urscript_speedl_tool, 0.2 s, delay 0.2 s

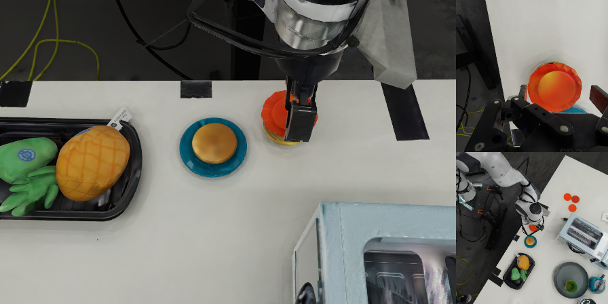R 92 504 322, 0 100 0, -8 0 -100, 88. Camera 564, 1 89 46, 100 -1 0

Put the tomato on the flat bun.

speedl(in_tool([-0.008, 0.000, 0.036, 0.00, 0.00, 0.00]), a=5)
rq_move(0)
